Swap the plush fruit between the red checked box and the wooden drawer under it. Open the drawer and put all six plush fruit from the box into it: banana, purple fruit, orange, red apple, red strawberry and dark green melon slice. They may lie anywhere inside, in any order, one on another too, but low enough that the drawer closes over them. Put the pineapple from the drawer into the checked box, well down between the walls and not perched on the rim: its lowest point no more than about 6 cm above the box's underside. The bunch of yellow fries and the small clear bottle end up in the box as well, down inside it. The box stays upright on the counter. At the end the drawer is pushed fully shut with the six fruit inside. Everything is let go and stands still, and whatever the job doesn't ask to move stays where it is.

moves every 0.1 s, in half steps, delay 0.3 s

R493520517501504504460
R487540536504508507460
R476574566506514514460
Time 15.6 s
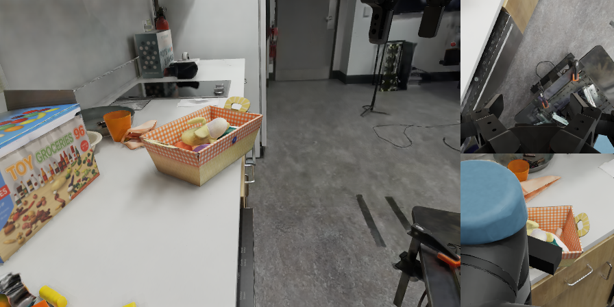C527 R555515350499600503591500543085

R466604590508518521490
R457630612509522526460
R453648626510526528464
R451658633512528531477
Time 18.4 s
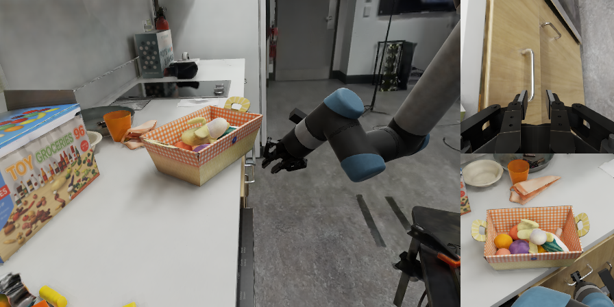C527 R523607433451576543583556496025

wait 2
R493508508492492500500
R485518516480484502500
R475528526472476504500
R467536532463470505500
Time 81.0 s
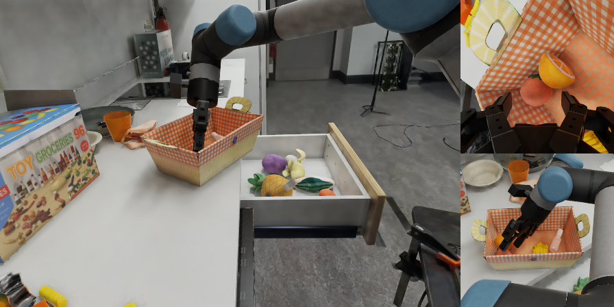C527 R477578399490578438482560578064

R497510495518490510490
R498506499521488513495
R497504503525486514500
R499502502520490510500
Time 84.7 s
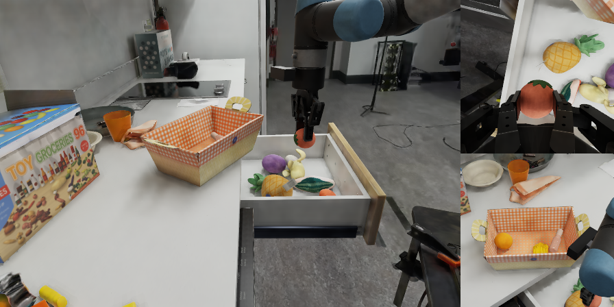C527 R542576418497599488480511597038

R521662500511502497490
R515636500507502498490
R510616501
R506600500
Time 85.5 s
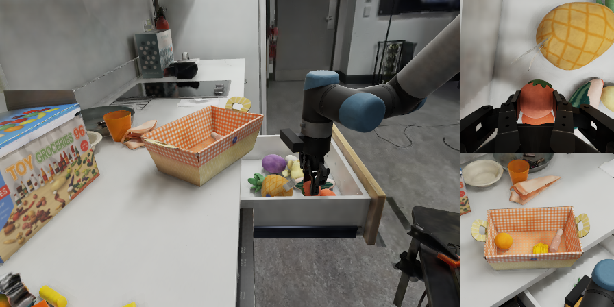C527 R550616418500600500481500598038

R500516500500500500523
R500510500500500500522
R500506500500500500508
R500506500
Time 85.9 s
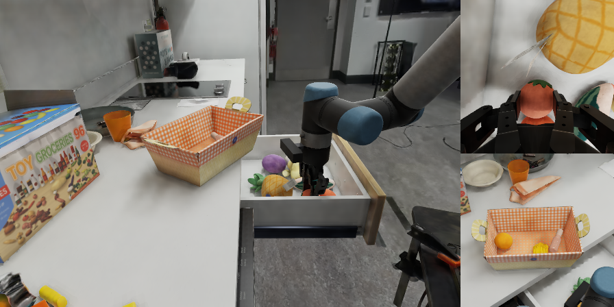C527 R550623418500600500481500598046

hold
hold
hold
hold
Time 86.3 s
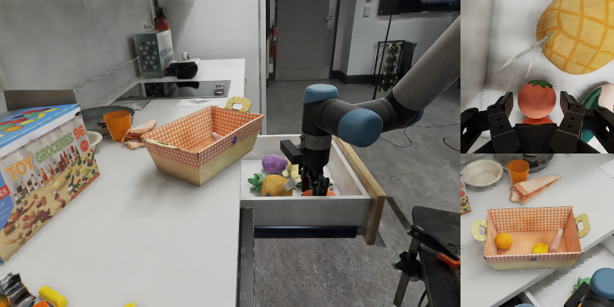C527 R550624418500600500481500598061

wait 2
R500472500
R500444500
R489404496500498500500
R478372495500494500500
R455344490500488500500
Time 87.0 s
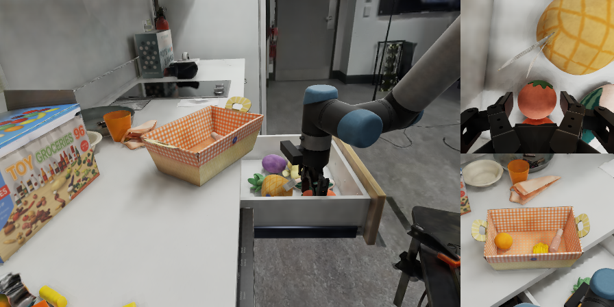C527 R550624418500600500481500598061

R436324483500484500500
R419312477500478500500
R410304473499476502500
R401302470499474502500
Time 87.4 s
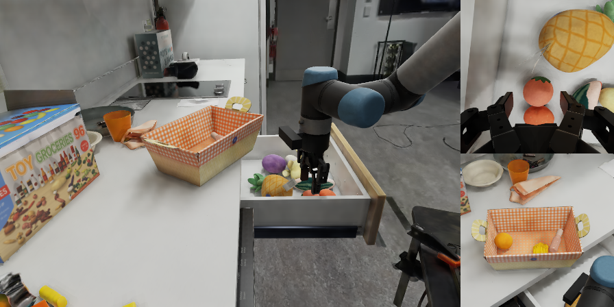C527 R548611417500600500479500598061

R397302468499472502500
R383310466499472502500
R370318467501470502500
R350340465501468502488
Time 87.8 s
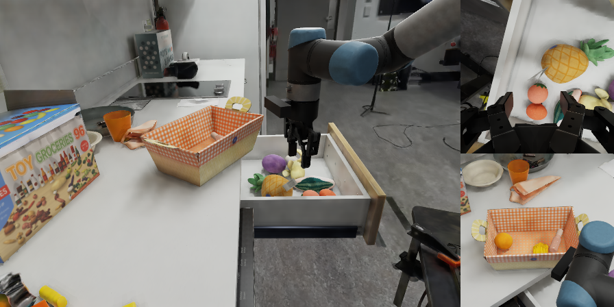C527 R539592415500600499471501596061

R333358464501466502488
R314390464500464500488
R302418464500462500490
R292450468498462499495
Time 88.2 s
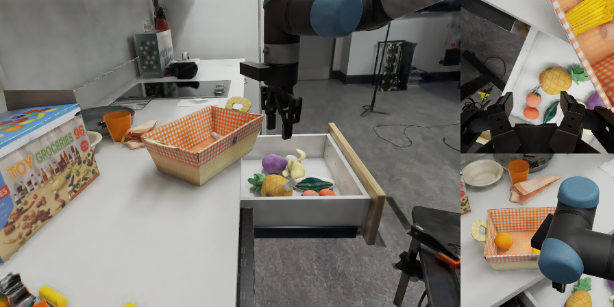C527 R523569411500600499459501591061

R286476468498462499500
R295494473498466501500
R303508473499468502500
R335512479499474502500
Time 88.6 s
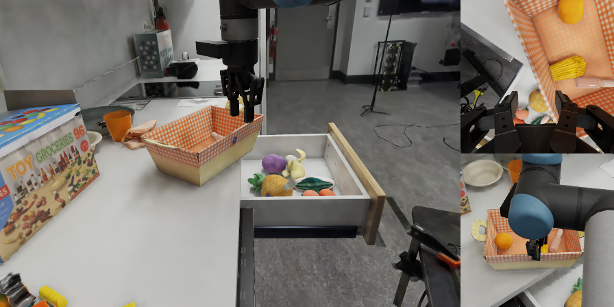C527 R500558407500600499445501584049

R364512481499478502500
R408508486500484500500
R442504491500490500500
R468502494
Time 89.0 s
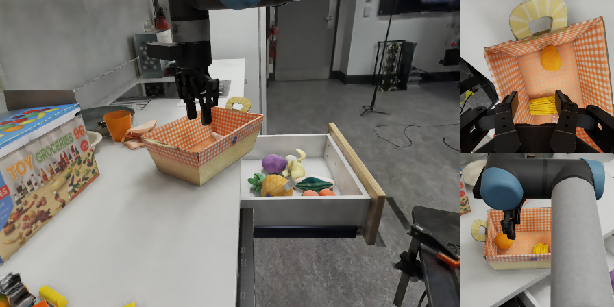C527 R477558404500600498435501576048

R482500497
R490498497
R494498498
hold
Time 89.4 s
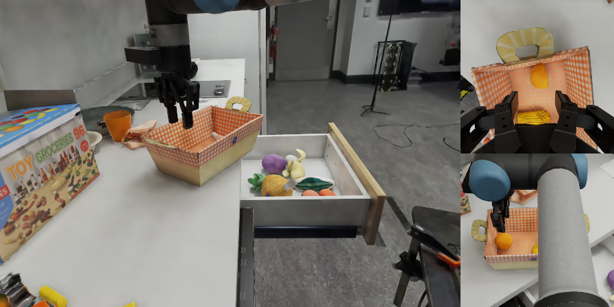C527 R469559403500600498431501572048

hold
hold
hold
hold
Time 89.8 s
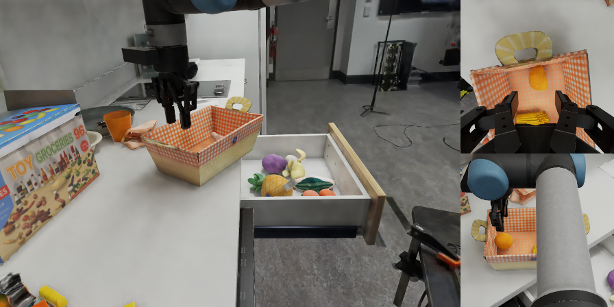C527 R467559403500600498430501572048

R500526500500492500508
R500554500499484502508
R498588499501476502508
R498614499501470502508
R498618499501474502500
R499612498500482500500
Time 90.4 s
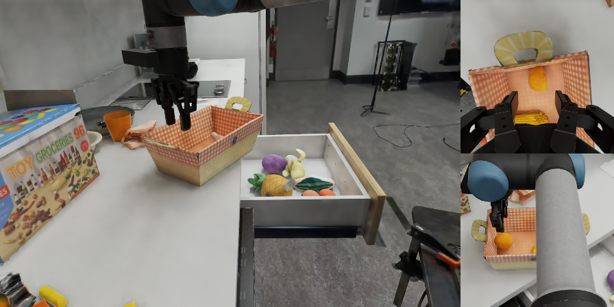C527 R467561403500600499429501570051

R501596498500490500500
R501584496
R501562496
R501542498
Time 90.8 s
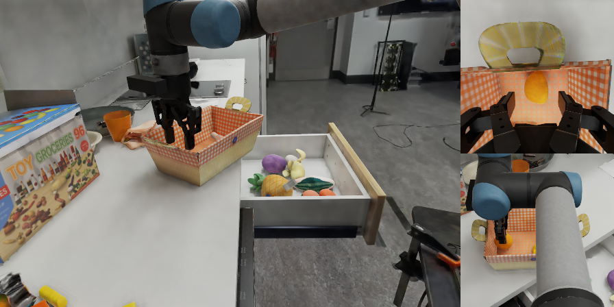C527 R467574403499600499422500562056

R502528499500500500460
R502518499500500500460
R502512499500500500460
R502510499
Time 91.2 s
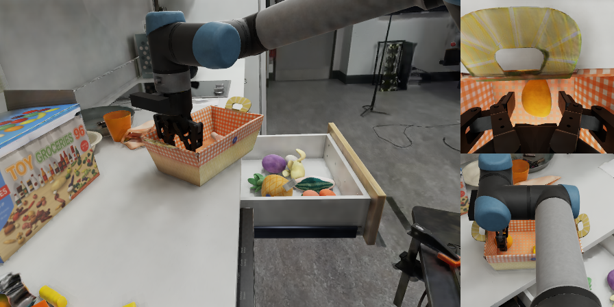C527 R467582403499600499421500561056

R502508499500500500460
R502506499500500500467
R501504498500500500476
R500502500500500500476
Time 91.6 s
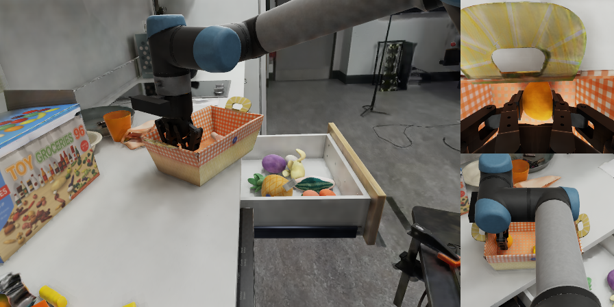C527 R467583403499600499421500561028

R500500500500500500476
hold
hold
R500470500
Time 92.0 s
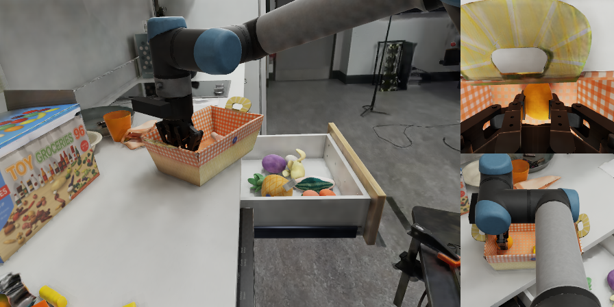C527 R467584403499600499421500561024

R500444500
R505400504
R510360509500504500490
R545350531500516500490
R578350551500530500490
R620382574502546501490
R649414594502560501490
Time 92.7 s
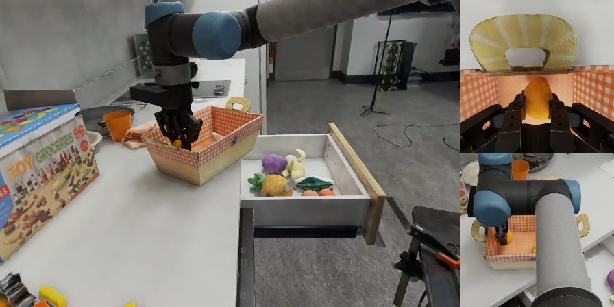C527 R468575403500600499421501561024

R671440605502568501490
R684460611502574501490
R691470615502576501490
R693476615502576501490
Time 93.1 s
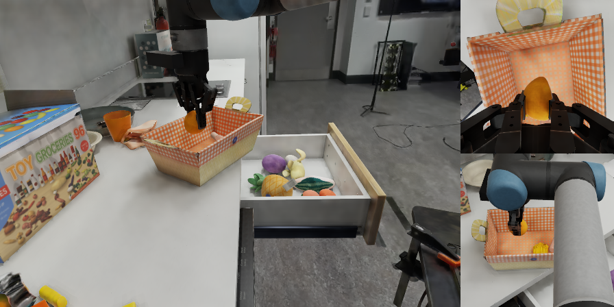C527 R477562409500600499430501571024

R695478616502576501490
R695478616502576501490
R695482616502578501490
R695486616502578501490
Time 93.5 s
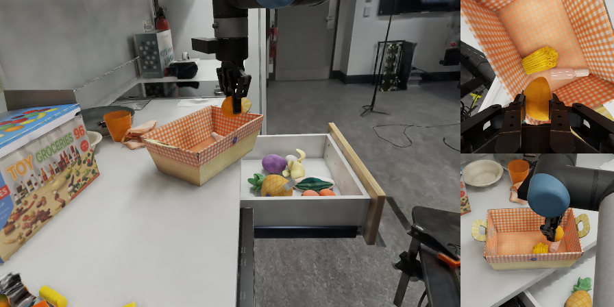C527 R499558422500600499454501589023

R693506613502580501490
R689526612502580501490
R676564602500580500490
R661596595500578500490
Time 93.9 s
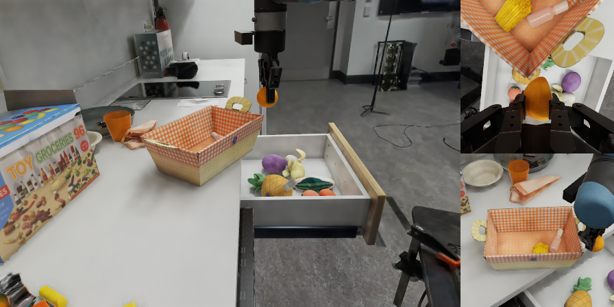C527 R525557438500600499488501599023

R635634579500572500490
R610664563500566500490
R583688549501558498490
R564704536501552498490
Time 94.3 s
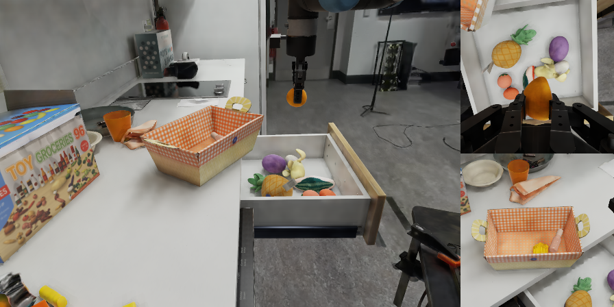C527 R546564451500600499521501598023

R552708528501546498490
R543708524502542501490
R535684517502534501490
R528660513502528501490
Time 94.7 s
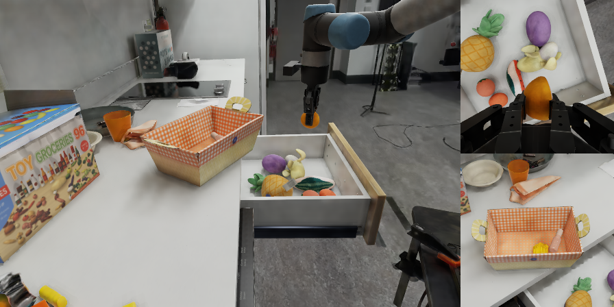C527 R557585458500600499544500590023

R519632508500520500490
R513612506500514500490
R507596504500508500490
R505584504
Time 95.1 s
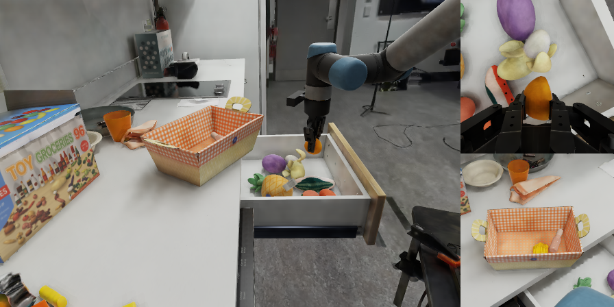C527 R561608460500600500557500582023

R503562503500504500526
R503542503500502500526
R502524501500502500526
R502512501500502500526
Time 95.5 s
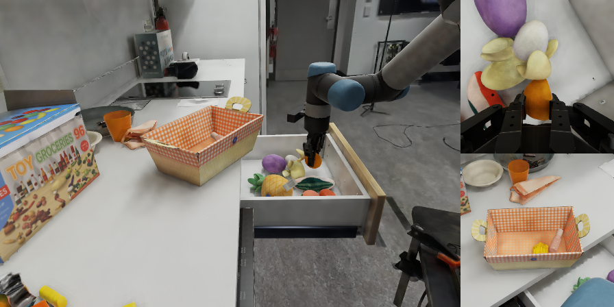C527 R562620460500600500561500580022

R502504501500500500523
R501502502500500500509
hold
hold
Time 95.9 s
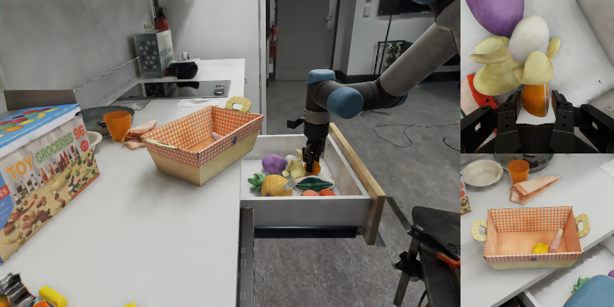C527 R562624460500600500561500579040

hold
hold
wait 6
R501470498
R501442498
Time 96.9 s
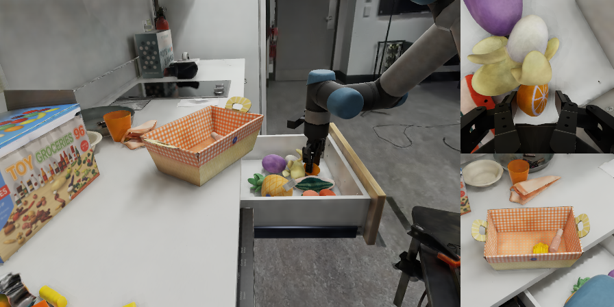C527 R562625461500600500561500579048

R495398496499504504500
R489360495498506508500
R459338485493516517500
R432326475490524526500
R384374456485532535524
R345426440483536543524
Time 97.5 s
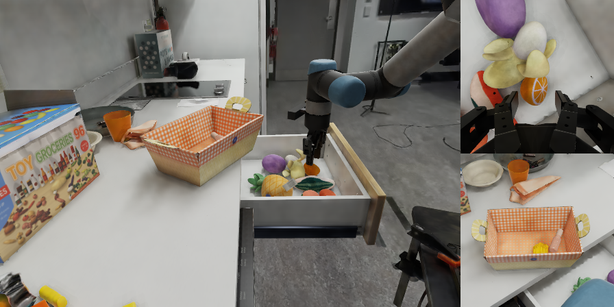C527 R562615460499600499562501579048

R324474432482538545524
R315506427482538545524
R338516436484532537514
R364522444486526531500
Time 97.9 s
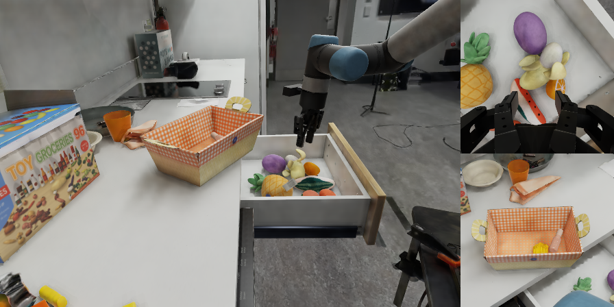C527 R551600456486599495570514571053

R406518459490518520500
R442514472492510512500
R468510482496506507500
R483506488
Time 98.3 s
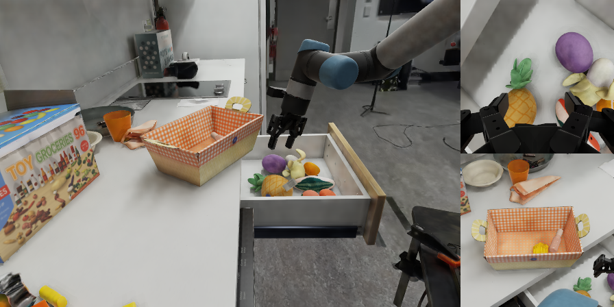C527 R531601449469595492575529559072

R492506491
R494504492
R498504493
R499502496
